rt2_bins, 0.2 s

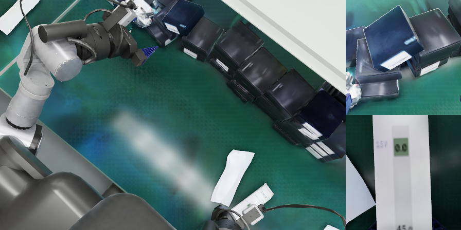R 221 -209 30, 37 -9 -92, -24 -97 0, 42. L 438 328 226, 80 -19 -57, -24 -97 -1, 103. Camera 191 6 1026, 15 13 -98, 66 -75 0

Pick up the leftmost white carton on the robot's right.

0 131 127 147 128 128 128 185 128 128 128 128 128 128 0
